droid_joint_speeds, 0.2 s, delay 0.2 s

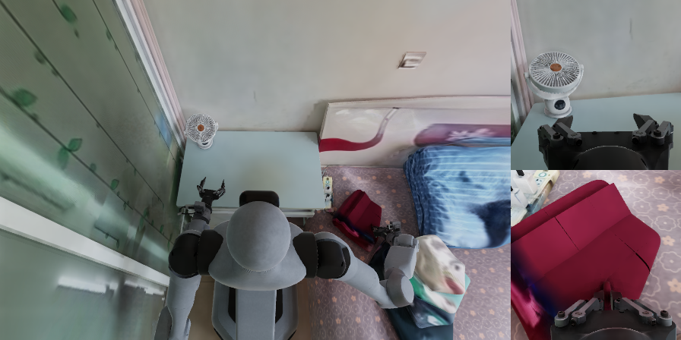R joints -82 40 43 53 23 -8 -47, 291 -651 55, 54 10 -84, 18 -98 0, 10. L joints 100 -78 -34 -130 -11 15 1, 420 213 366, 96 -13 -25, -13 -99 2, 90. Camera -171 6 1540, 48 1 -88, 2 -100 0

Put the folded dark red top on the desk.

[-0.28, -0.06, 0.23, 0.35, 0.09, -0.20, 0.02, 1.00, 0.00, 0.00, 0.00, 0.00, 0.00, 0.00, 0.00, 0.00]
